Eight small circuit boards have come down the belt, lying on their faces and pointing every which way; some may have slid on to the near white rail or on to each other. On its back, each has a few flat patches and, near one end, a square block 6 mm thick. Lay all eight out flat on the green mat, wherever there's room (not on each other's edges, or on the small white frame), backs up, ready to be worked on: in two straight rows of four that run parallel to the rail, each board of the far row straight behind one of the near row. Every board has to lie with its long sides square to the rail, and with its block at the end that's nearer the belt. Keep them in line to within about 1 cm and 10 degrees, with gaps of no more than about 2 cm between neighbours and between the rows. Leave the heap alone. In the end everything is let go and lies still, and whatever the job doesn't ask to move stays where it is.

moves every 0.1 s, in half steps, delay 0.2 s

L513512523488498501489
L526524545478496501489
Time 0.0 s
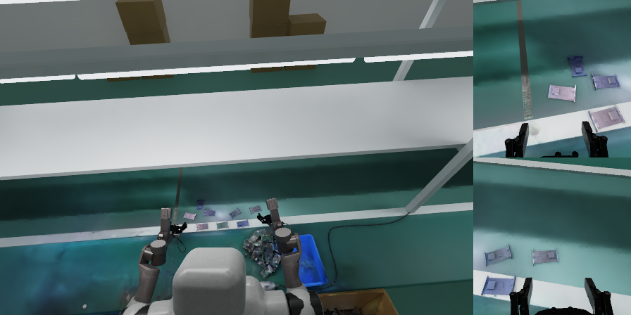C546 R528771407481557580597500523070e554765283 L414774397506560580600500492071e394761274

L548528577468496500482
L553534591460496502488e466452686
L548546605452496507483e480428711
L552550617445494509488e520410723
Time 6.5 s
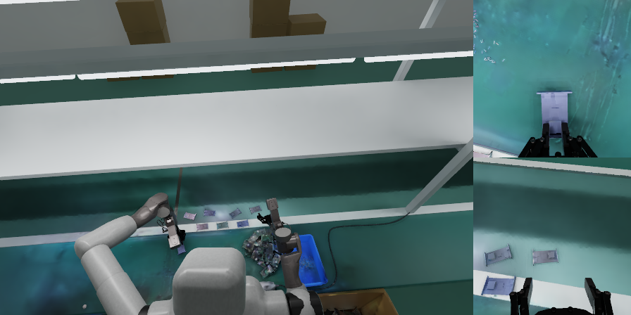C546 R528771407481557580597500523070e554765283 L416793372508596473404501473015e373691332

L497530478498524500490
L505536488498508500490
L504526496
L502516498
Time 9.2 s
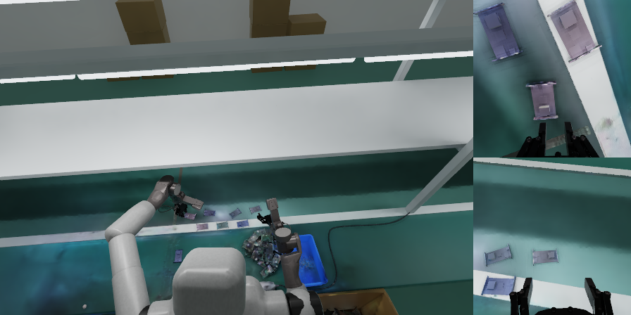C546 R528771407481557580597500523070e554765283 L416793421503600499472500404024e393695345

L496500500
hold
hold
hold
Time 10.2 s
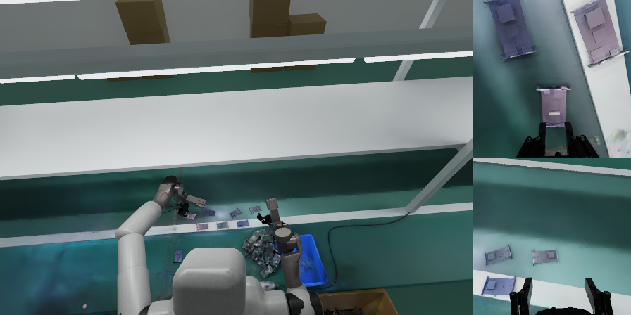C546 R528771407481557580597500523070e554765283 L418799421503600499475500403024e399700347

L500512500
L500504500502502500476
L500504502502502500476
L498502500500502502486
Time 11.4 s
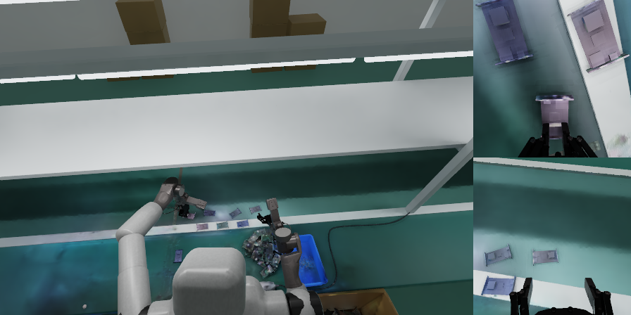C546 R528771407481557580597500523070e554765283 L418796421504600499475500403016e398699347

hold
hold
hold
hold
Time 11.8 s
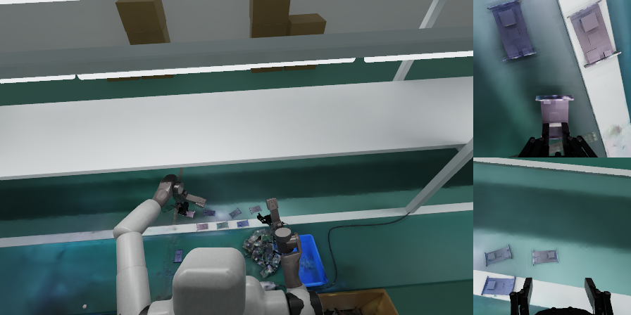C546 R528771407481557580597500523070e554765283 L418793421503600499474500403016e396694346

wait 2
L499488480500522500490
L496478460500542500490
L492482435500562500490
L490492421500574500490
L491502409498580500490
L491504409498582500490
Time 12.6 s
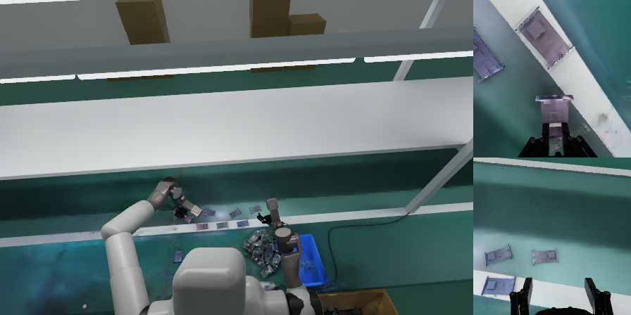C546 R528771407481557580597500523070e554765283 L417791410502600499437500423016e388688342

L491506411498580500490e440498459
L493508415498576500490e440512457
L502520430498560496490
L505530438496550496490
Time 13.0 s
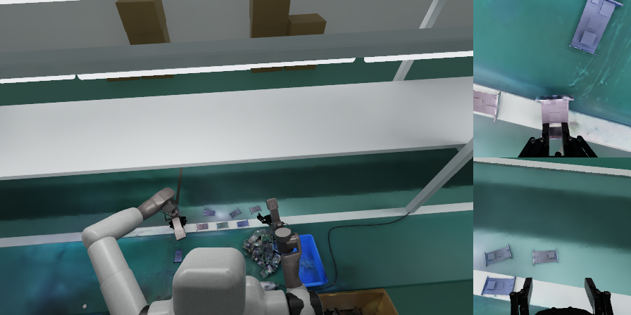C546 R528771407481557580597500523070e554765283 L413792393499600498404499471015e379685336

L502538464496528498490
L501540482498508500490
L498530496e496526500
L500518498e496522498
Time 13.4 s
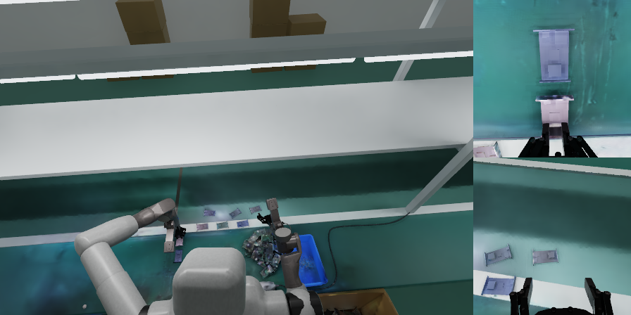C546 R528771407481557580597500523070e554765283 L414799386500600497400500493016e374688332

L500506500500498498514
L498500500500498500510
L498500500500500500508
hold
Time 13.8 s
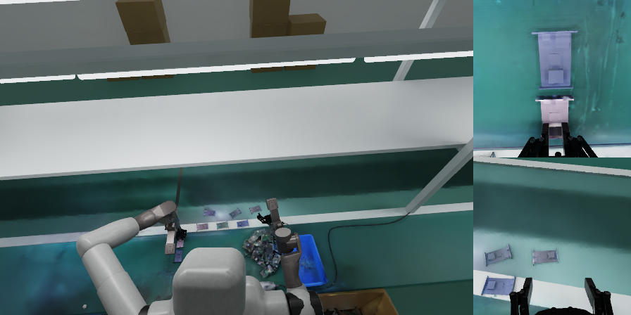C546 R528771407481557580597500523070e554765283 L414800386500600498400500493024e374691332

hold
hold
hold
L500472500500504500500
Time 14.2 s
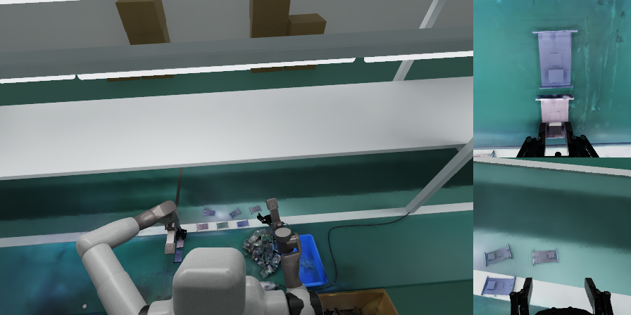C546 R528771407481557580597500523070e554765283 L414800386500600498400500493024e374690332

L504442502500508500500
L529438520502536500500
L552452533506564500500
L566476534506576498500
L566490532504576496500
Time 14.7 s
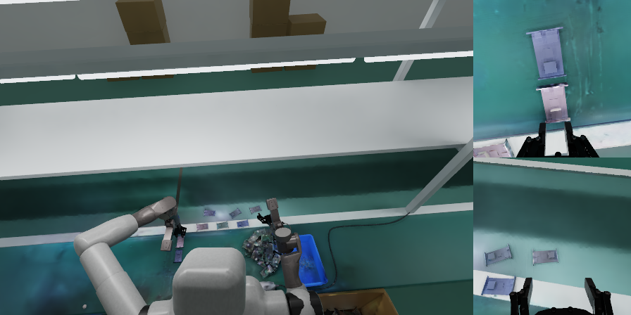C546 R528771407481557580597500523070e554765283 L418791388498600499402499519024e375688333

L569500526500574496500
L571500528500574494500e562484541
L572498530500582496500e582452547
L568496536502592498500e596440545
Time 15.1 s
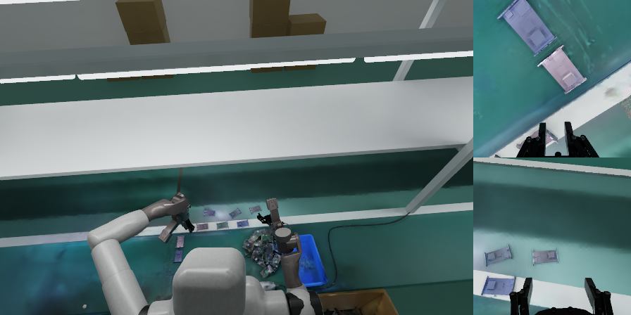C546 R528771407481557580597500523070e554765283 L430790394502600502422500563024e384690339

L562494534502590500500e596452539
L554496531502580504500e584472533
L542498528502554502500
L539502524500536500500
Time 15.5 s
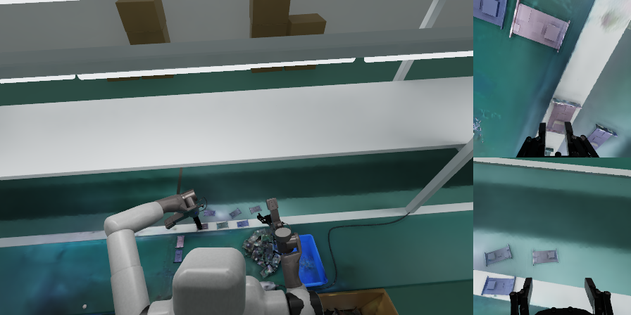C546 R528771407481557580597500523070e554765283 L442790401505600502469500595024e397684346

L519504513500518500500
L508504504e504508502
hold
hold
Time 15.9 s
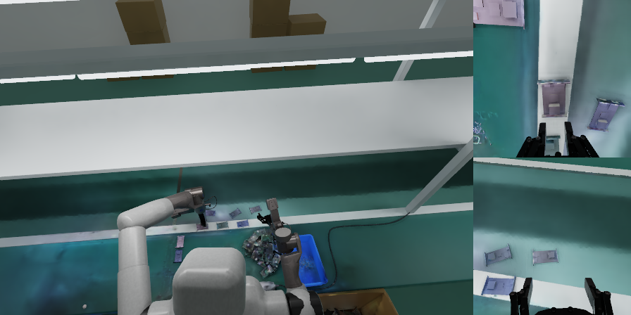C546 R528771407481557580597500523070e554765283 L447790404505600502485499599024e405684348

hold
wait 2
L496518498
L492538496
L492542496
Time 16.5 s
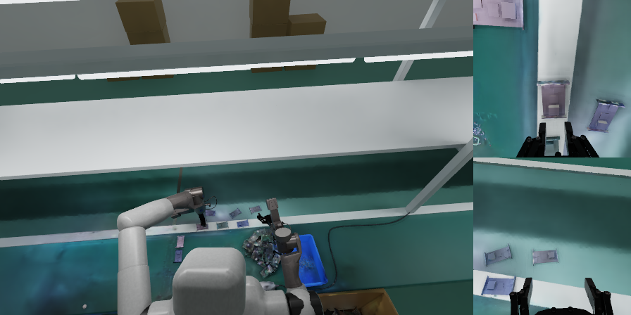C546 R528771407481557580597500523070e554765283 L447791404505600501484499599024e404686348

L496536498
L498522502
L502514500e494520500
L502506500502502500476e492516500
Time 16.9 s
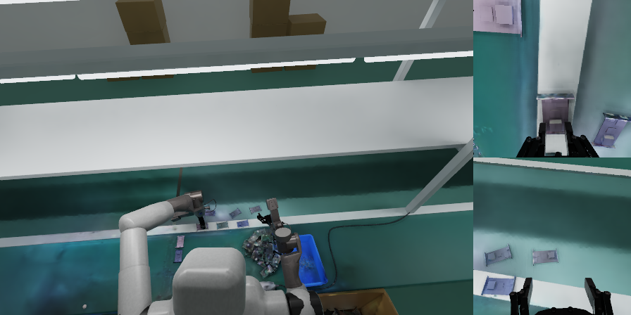C546 R528771407481557580597500523070e554765283 L445798403505600501484500599024e404689349

L502506500500500498476
L502504496498500500486
L502504496500500500486
L502504496500500500486
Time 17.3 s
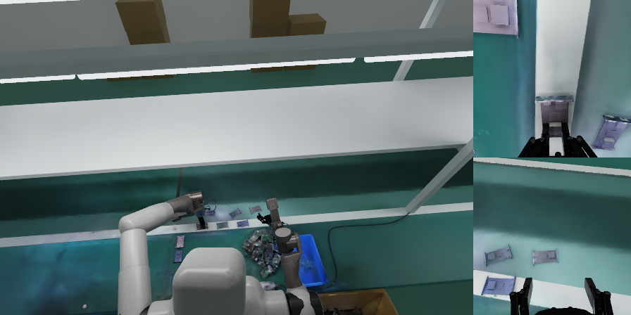C546 R528771407481557580597500523070e554765283 L445798404506600502484499599015e403691349

L502492496
L502480496
L502460498
L500446502
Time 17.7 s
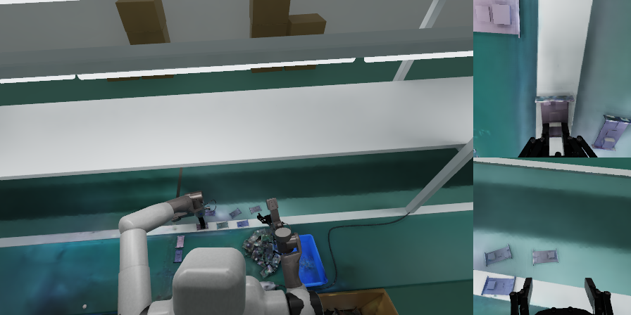C546 R528771407481557580597500523070e554765283 L446797403505600501484500599015e403690348

L502462504
L502484502
L502496498
hold
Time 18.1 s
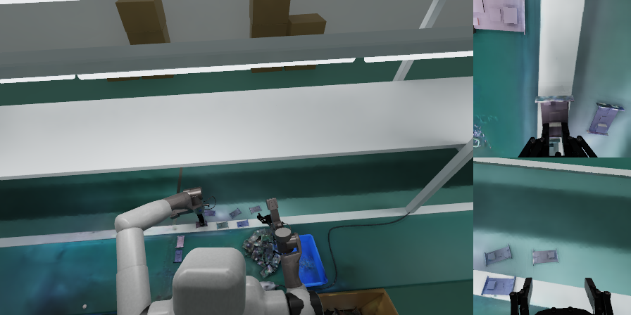C546 R528771407481557580597500523070e554765283 L446791403505600501484499599015e402686348

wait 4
L492498494500482500490
L483498485500462500490
L471500476500442500490
L470506468500428498490
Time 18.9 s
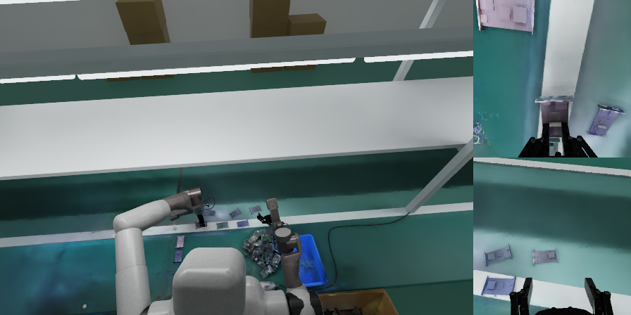C546 R528771407481557580597500523070e554765283 L444790402505600502470499596015e397688346

L468510464498424498490
L468510460498422498490e434548464
L468510460498418496490e450504469
L454510459500408502490e454474469
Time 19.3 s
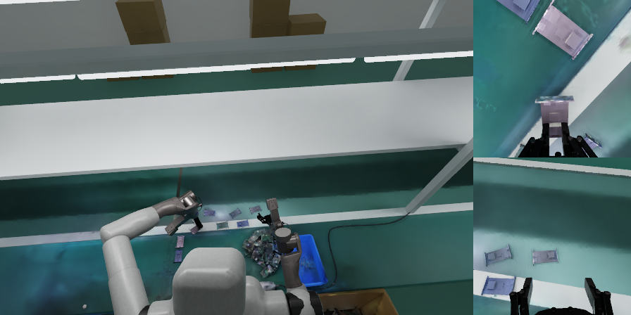C546 R528771407481557580597500523070e554765283 L438791396504600505428500569015e386694341

L438512457498398504490e452470465
L431514450496392506490e452474463
L431524448494404508490e458490466
L444532455494424506490e467504474
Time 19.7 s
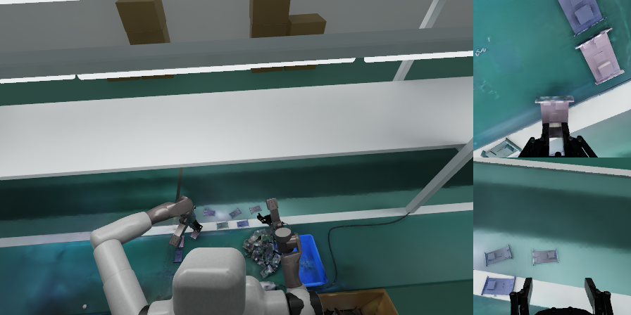C546 R528771407481557580597500523070e554765283 L434792392505600508404502526016e379693337

L473536476496466502490
L492538492498492502490
L496530496
L500520498
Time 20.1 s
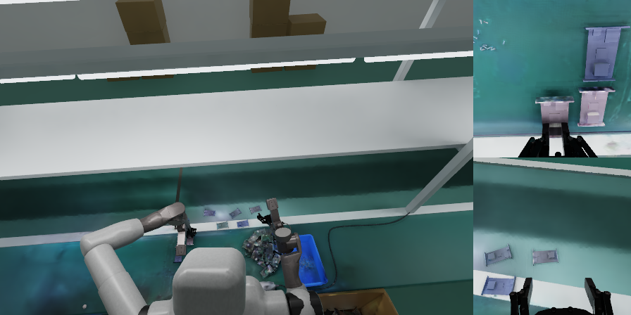C546 R528771407481557580597500523070e554765283 L427798387500600506400500493016e375693333

L500510500500500500514
L500504500500500500510
L500502500500500500508
hold
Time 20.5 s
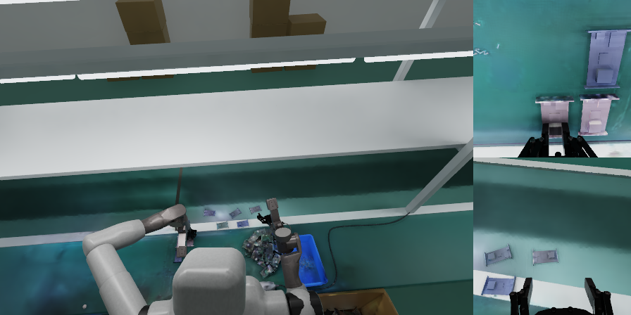C546 R528771407481557580597500523070e554765283 L427800387500600506400500493024e375695334

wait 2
L504470508
L511438517502502502500
L540438564508506502500
L569458598510512503500
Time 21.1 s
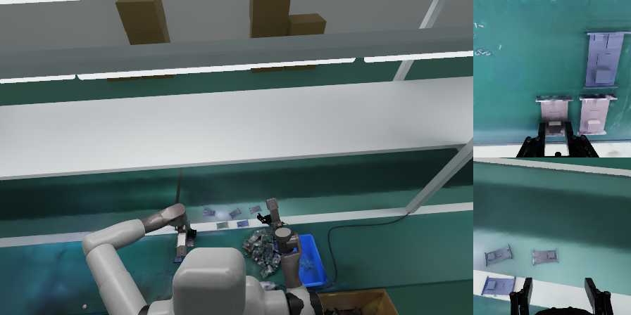C546 R528771407481557580597500523070e554765283 L427795388499600505400499493025e378694336

L580480615512512503500
L580494617512510503500
L572504606510510503500
L569506598508508502500
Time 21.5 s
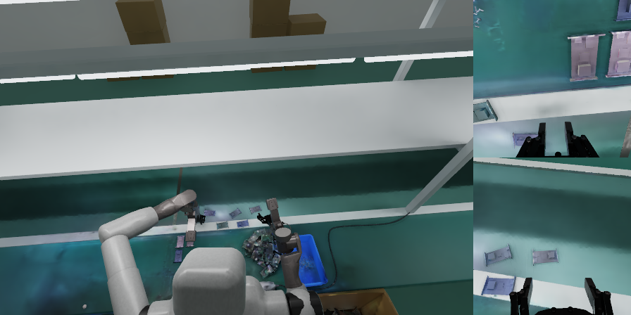C546 R528771407481557580597500523070e554765283 L441790409498599513400498501025e392693344

L552514577506504500500
L543518558504502500500
L518514529
L508504506
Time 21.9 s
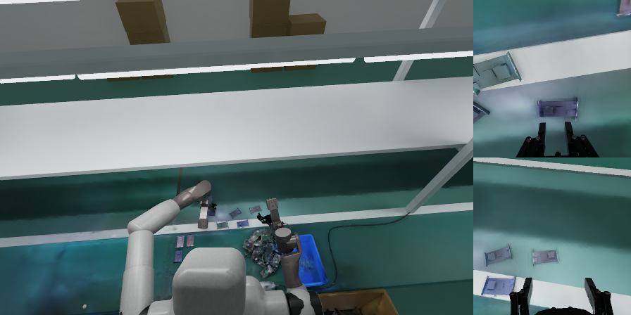C546 R528771407481557580597500523070e554765283 L452792425498598518400497505025e410698350

hold
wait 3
L498518500
L498536498
L500542496
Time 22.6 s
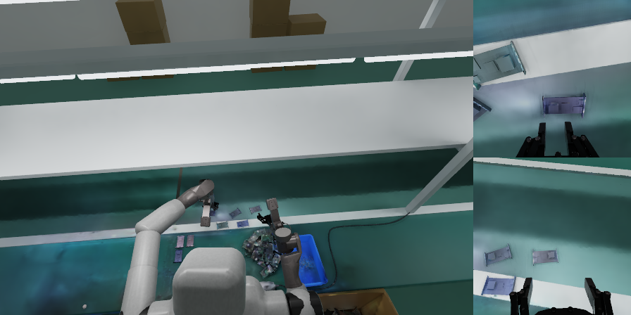C546 R528771407481557580597500523070e554765283 L453793426498598518400497505025e415701351

L502534496
L502524500
L502518500
L502510500500498500476
